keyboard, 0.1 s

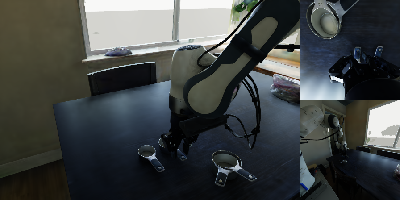R 98 450 510, 0 100 0, -88 0 -47, 43. Camera 486, 0 45 89, 100 0 0

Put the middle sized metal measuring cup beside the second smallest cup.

> d1 r9
